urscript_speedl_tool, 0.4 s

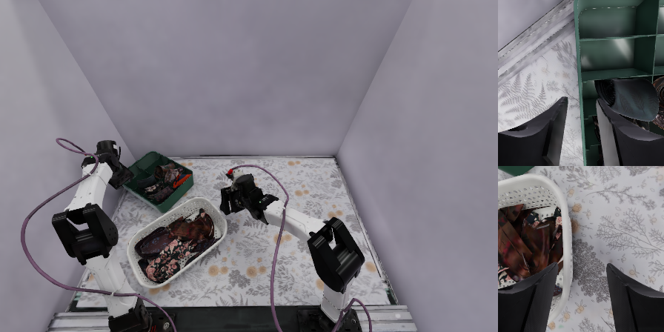R -85 726 440, -64 57 51, 75 32 58, 53. L -537 708 537, -42 82 40, 57 -10 81, 32. Camera 854, 0 74 67, 100 0 0

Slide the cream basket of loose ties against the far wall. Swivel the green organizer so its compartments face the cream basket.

speedl(in_tool([-0.011, -0.001, 0.013, 0.01, -0.02, 0.00]), a=5) # right
rq_move(112) # right
speedl(in_tool([-0.003, -0.004, 0.018, 0.04, 0.00, -0.02]), a=5) # left
rq_move(167) # left
